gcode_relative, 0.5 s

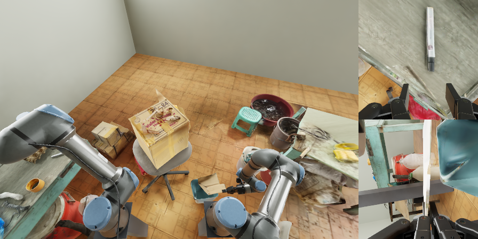R 242 -434 -309, -4 98 -20, -8 -20 -98, 3. L 450 789 122, 0 -1 -100, 94 34 -1, 49. Camera -109 -67 1075, 64 0 -77, -1 -100 -1

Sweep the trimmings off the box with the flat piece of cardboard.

T1 G91 G1 X101.6 Y-91.1 Z140.3 A-22.9 B7.3 C0.6 S0.0
T2 G91 G1 X0.0 Y0.0 Z0.0 A0.0 B0.0 C0.0 S47.8
